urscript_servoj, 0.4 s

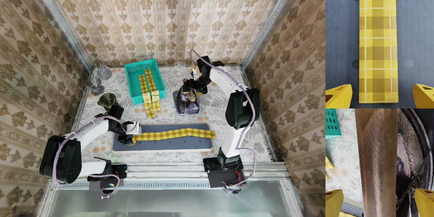R joints 8 109 93 -61 -19 10, 393 -183 122, 14 35 -93, 5 -94 -35, 75. L joints -21 78 36 -41 28 73, 181 163 33, -4 -49 -87, -100 5 3, 61. Camera -124 1 852, 50 -1 -87, -7 -100 -3
servoj([0.1321, 1.9034, 1.6150, -1.0650, -0.3287, 0.1804]) # right
rq_move(48) # right
servoj([-0.3641, 1.3553, 0.6359, -0.7165, 0.4936, 1.2726]) # left
rq_move(89) # left

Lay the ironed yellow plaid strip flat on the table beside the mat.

servoj([0.0777, 1.7381, 1.5984, -1.2440, -0.3466, -0.0620]) # right
rq_move(49) # right
servoj([-0.2347, 1.2419, 0.7719, -0.9934, 0.4873, 1.3276]) # left
rq_move(86) # left
